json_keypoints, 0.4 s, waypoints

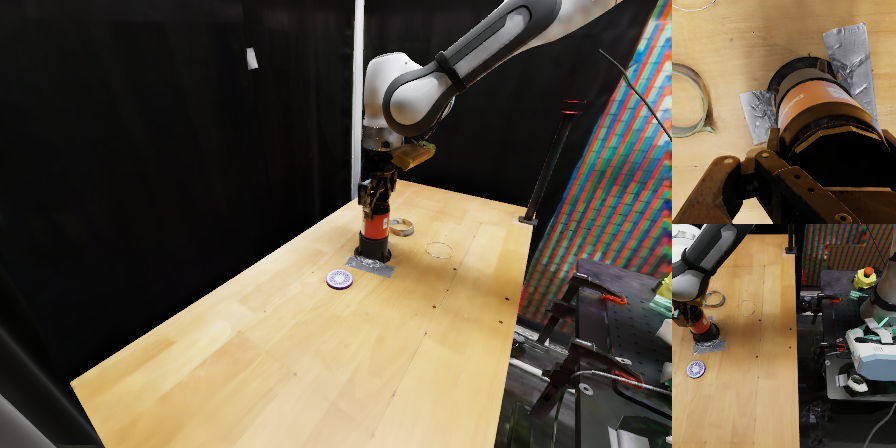R 665 113 132, -1 0 -100, 1 100 0, 71. Camera 347 663 460, 55 -67 -50, -77 -64 0
{"arm": {"points": [666.0, 113.0, 251.8, 665.0, 67.6, 131.8, 665.5, 158.9, 131.9]}}

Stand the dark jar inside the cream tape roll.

{"arm": {"points": [651.2, 61.3, 310.0, 662.8, 36.7, 190.4, 662.8, 87.7, 190.8]}}
